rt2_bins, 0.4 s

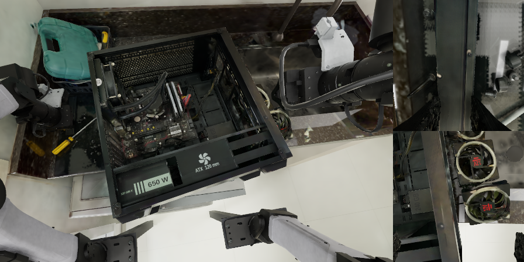R 277 -274 299, 44 2 -90, 1 -100 -2, 94. L 395 335 19, 16 0 -99, 4 -100 0, 28. Camera 95 -13 613, 36 -12 -93, -14 -99 7

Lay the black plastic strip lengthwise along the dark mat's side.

0 128 128 128 128 128 128 0 127 128 127 127 128 129 138
